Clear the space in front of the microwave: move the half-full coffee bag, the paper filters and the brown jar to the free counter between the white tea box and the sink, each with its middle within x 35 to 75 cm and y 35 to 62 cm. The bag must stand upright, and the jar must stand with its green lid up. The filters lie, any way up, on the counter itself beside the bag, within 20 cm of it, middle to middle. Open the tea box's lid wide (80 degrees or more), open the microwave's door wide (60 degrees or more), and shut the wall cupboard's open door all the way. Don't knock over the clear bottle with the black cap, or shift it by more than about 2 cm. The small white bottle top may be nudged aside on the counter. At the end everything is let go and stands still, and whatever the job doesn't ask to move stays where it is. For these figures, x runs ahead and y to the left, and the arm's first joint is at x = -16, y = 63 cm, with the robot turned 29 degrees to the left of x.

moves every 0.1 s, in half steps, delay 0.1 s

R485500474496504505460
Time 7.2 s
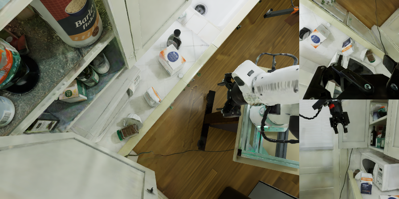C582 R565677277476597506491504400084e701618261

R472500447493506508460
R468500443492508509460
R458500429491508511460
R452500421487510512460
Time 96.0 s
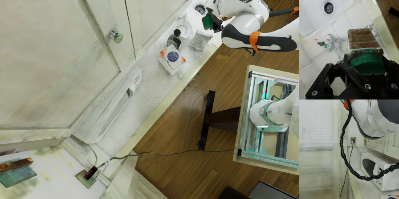C582 R579728383497596526531526409065e646610284

R515516601504500514490
R513520601501502514490
R510530607496502517490
R508538613491502519490
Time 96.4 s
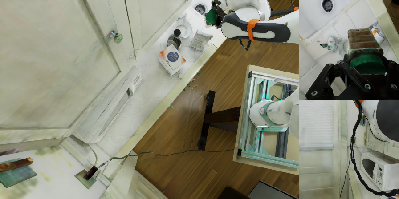C582 R584733391486597522523525406065e641613288

R505552613489502519490
R500566606481502518490
R494564595481498515490
R486572589481496515490
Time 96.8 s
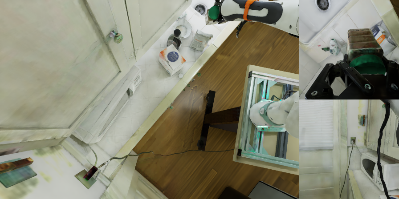C582 R589741401477596515514519403065e635617296

R481578582480496517490
R480586575479496518490
R479568567484494515490
R479572564488492514490
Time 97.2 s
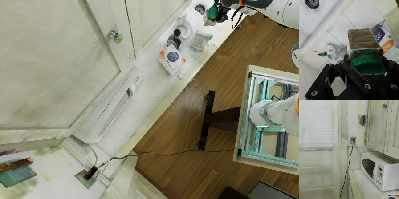C582 R591751406470595506510509401065e631624306

R476578558489492512490
R474586554489492512490
R475572550494492510490
R478572547495492509490
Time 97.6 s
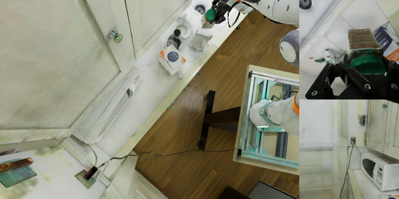C582 R591764409466594498508501400065e628633316

R476572543498492509490
R476560540501490508490
R476552537501490508490
R478542537503492508490
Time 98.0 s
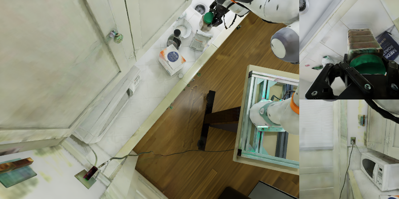C582 R591774410465594495508498400065e626639322

R477536538505492507490
R480534538505492507490
R480534538506492505490
R481528540506492505490
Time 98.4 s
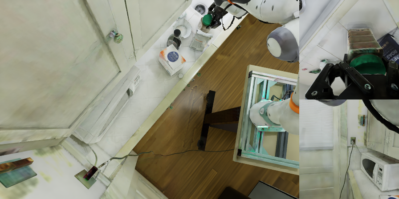C582 R591779410465593494509497400065e625642324

R481520540506492505490
R481512540508492507490
R481508540508494507490
R483508538508494507519
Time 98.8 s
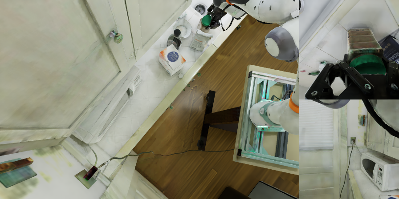C582 R591781410465593493509496400065e625644325

R484508537506494505519
R485508535506494505519
R489508528505496504512
R491506516
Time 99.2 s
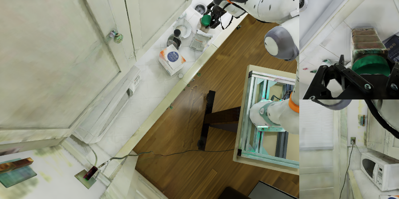C582 R589781413463593495511499401082e625645326

R495502509
R496498502
R498496499
R501496496
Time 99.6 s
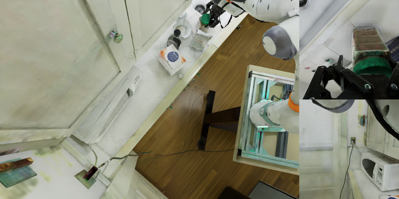C582 R588782415462592496512500401084e625647328

R501496496
R501498496
R501498496
R501496496
R501496496
R508476497
R517456496
R528426498
R539400494
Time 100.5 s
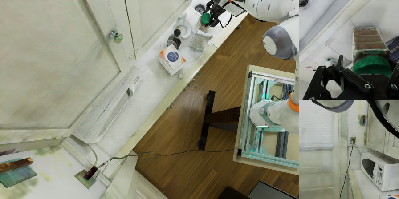C582 R588781416462592496512501401084e625647327

R549384490
R554378481
R542412473494500495500
R529446470494500495500
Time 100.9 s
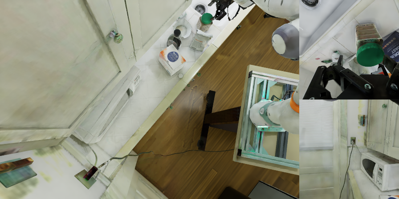C582 R593768419461592498512503401084e629640324

R519480466494500495500
R515498468492500493500
R515502471492498493500
R512500474495498493500
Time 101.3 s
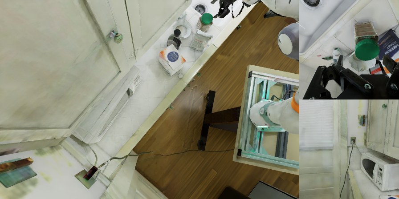C582 R595761418460592497512502401084e631636322

R509494481
R505492486
R499492492
R498494496
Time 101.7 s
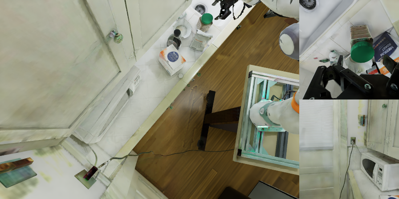C582 R596761416463593495512500401084e631635321

hold
hold
R503504503
R502504504
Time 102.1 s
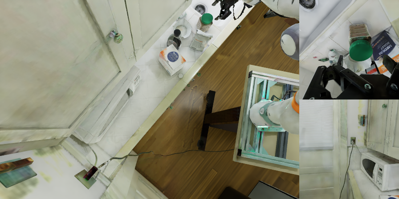C582 R596761415463593495512500401084e632634320

R502504504
R502502504
R502502504
R502502504
R502502504
R502502504
R502502504
R499502504
R499502504
R499502504
R499502504
R498476499500502497500
R500450494500506497500
R486432477499514492500
R472418459499520489500
R457426433499526486500
R449440418500530484500
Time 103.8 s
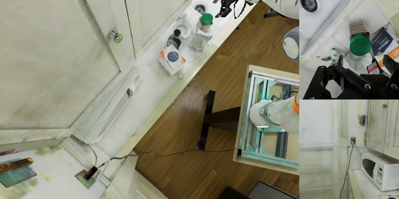C582 R594753415467594497506499400084e631630315

R459458422501528487500
R462470419502530489460
R465476419504534490460
R477482432502530491460
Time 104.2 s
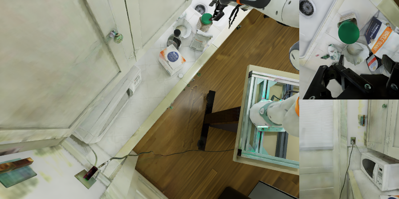C582 R585747405474597502492500400076e630624306

R472482425505532494460
R471482421510536495460
R480484435508528497460
R475486428508528499460
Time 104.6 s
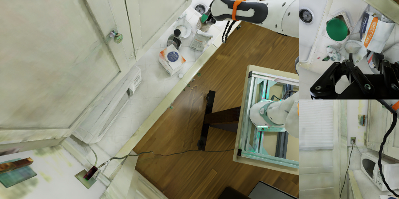C582 R579746396480597509477505403040e629620298

R477486426511532502464
R476488424514536502473
R473490418514536505482
R475492420515534508491
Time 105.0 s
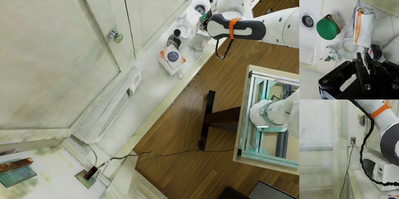C582 R574745388483597519462511408005e630617291

R478494425515532508500
R484496430513530509500
R484498433512528511500
R484500436512528513500
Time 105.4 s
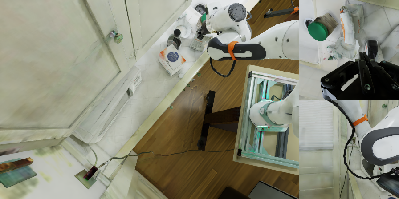C582 R568745378485594530448519416000e631615285

R483500437512526513500
R483504435514526515500
R480508435514528515500
R475514428518530516500
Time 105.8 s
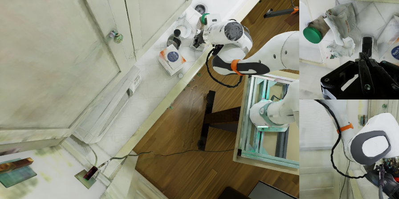C582 R565745368484591538437521425000e630614278

R472518428524534518500
R480516450522528514500
R481516454527528515500
R483516459528532517500
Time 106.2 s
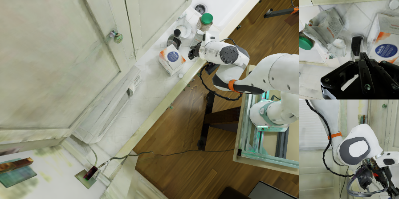C582 R559747355481587546426518435000e623617264

R489512467527530515500
R486514458530530518500
R484516454533530520500
R486514461530526518500
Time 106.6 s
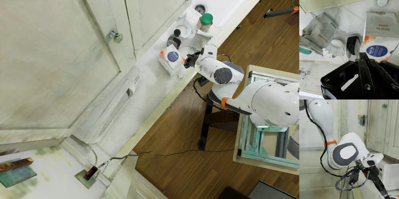C582 R555750345481581556417517447000e615625246

R486520456531526519500
R485520453531528522500
R487518460528526522500
R486524456528526522500
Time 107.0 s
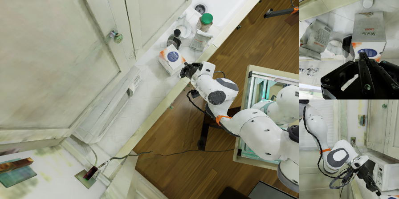C582 R551754335480572566410512459000e613639225

R484530457528528522500
R482530463527526521500
R477532477527524518500
R477532493524522515500
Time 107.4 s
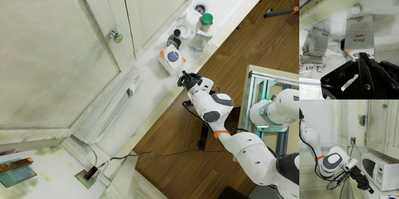C582 R549758325480563575405506470000e617656207

R478532504519520514500
R481530518515516510500
R486528525510512506500
R492526527506510505500
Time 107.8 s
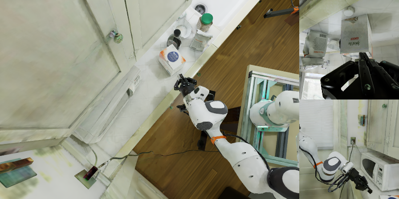C582 R545762323481555581403502477000e621671198

R496526526503508503500
R496528526500508503500
R496530526499508502500
R495530524499508502500
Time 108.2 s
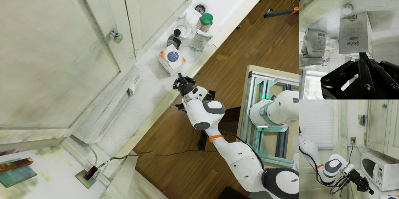C582 R544763325481552583403501477000e620677197

R496526520499508502500
R500522516499508502500
R502520513497508500500
R505518512497508500500
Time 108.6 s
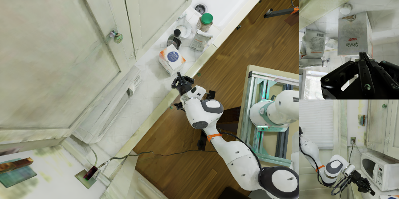C582 R543764326481552584402501478000e618679198

R506518511497508500500
R506518511496508502500
R505516510497506500500
R502512510
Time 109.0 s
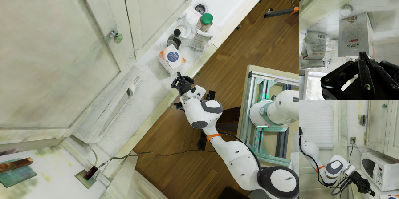C582 R544765327483552584402500480000e618680198

R500506506
hold
hold
R501498496
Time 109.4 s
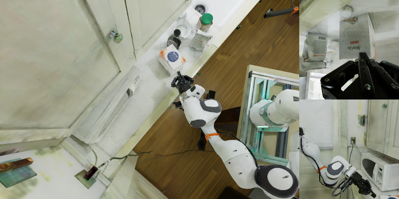C582 R544767328484553584402499482000e616681199

R503498497
R503498497
R498512506
R494528513
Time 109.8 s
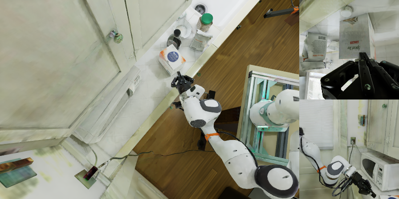C582 R543767328484553584402500482000e616681199

R490534521
R482534530500498500500
R478520531
R477508530
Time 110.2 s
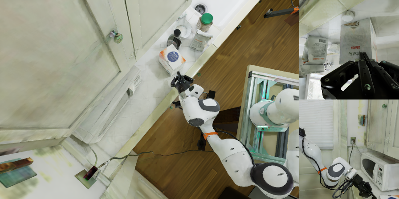C582 R544771330486554583402501483000e614682201

R479494521
R481486513
R483478507500494503500
R485470505500494503500
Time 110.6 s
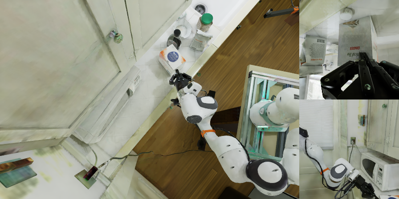C582 R542772333486554583401502483000e611683203

R488466505
R490462505
R492458506
R495458506
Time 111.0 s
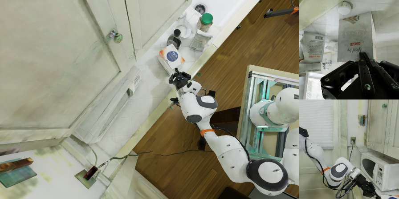C582 R541770334486553584402502482000e610683203

R499456513
R503456518
R512452523
R518448529
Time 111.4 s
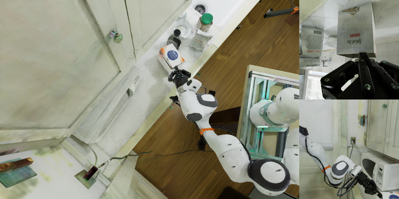C582 R540764336485552584402501482000e610681204

R529444533
R538442536
R549448538494498500500
R558456537494496500500
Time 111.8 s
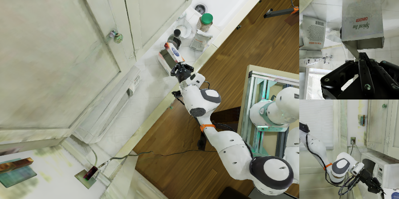C582 R543756342485551585402501482000e608676206

R560470534493496499500
R559482530493496499500
R542488510493496499500
R522490490493494502500
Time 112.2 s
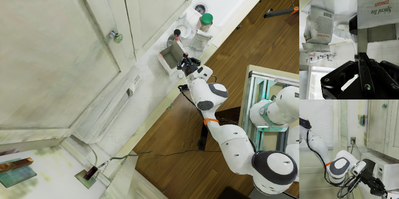C582 R551751349486550585401502483000e606670210

R503484457493494502500
R493476441494494500500
R493474432494494500500
R506460423496496499500
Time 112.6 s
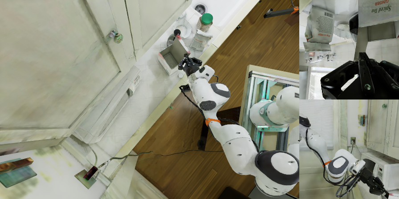C582 R551750347485551585402501482000e608667209

R518446415
R524454436
R524470454
R524488479
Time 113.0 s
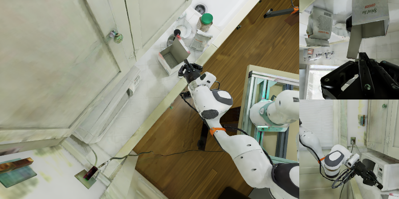C582 R550743337483551584402502480000e618665201

R521498494496502502500
R516498500495504503500
R513498498495502503500
R508500497495502503500
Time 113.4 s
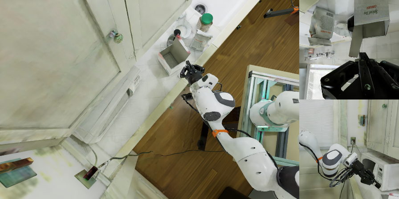C582 R552742335484551584402502480000e622664200

R505500494
R501502493
R498500496
R497500497
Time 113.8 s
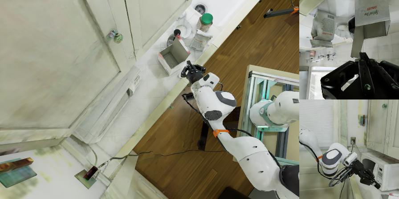C582 R553742335484553583402500481000e622662201

hold
hold
R499496502
R499496502
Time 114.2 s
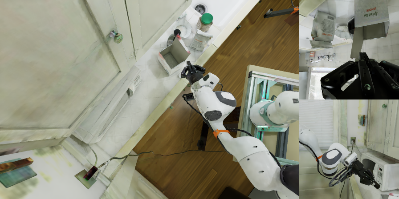C582 R553743335484554583402500481000e622661201

R499496502
R499496502
hold
hold
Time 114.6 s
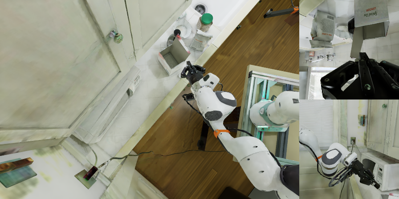C582 R553743335484554583402500481000e622661201

R483492477
R467486453500496500500
R462486446
R449486440500494497500
R438484443500490497500
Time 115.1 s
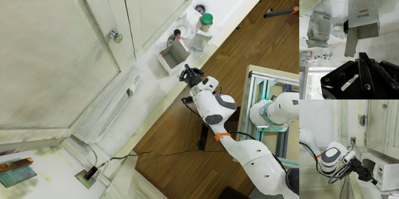C582 R549741329480554582403499477000e626660199

R428482448500488497500
R419482456498484496500
R412482463497480495500
R407484467495476493500
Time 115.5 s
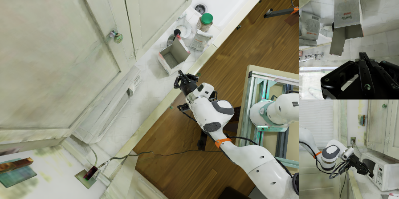C582 R539737320473553580405498469000e630660197

R425490477492480493500
R421492478490480494500
R414492480490478494500
R399488476488476492500
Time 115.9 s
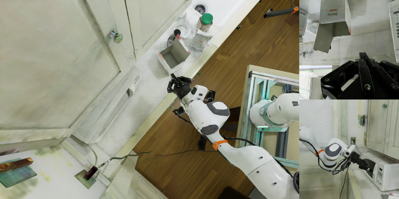C582 R529735315466554577409499459000e628658199

R418492481490480494500
R414490480487480494500
R409486476488476492500
R399484470488474492500
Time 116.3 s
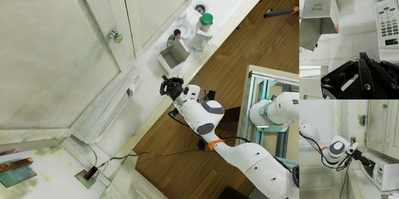C582 R518732312459556572413500451000e624653204

R416490475487478494500
R413490472487476494500
R410490469487474491500
R400486463487470491500
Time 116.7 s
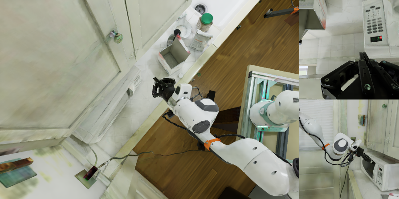C582 R507729309453559566419500442000e621647210

R417488470488476492500
R413484469488476492500
R409484468487476491500
R406486465488474489500
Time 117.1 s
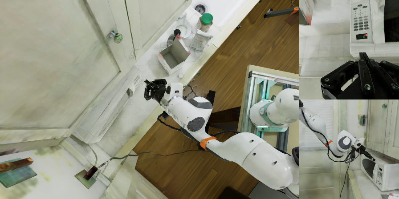C582 R498727305449561560424501434000e617642216

R416488472489478491500
R426494481489484491500
R437500484492488491500
R442508487492492491500
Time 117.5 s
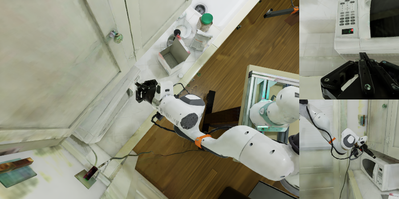C582 R486724301444564552432500427000e613638225

R450510488495494490500
R457510489495494490500
R463510491497496492500
R467512492497496492500
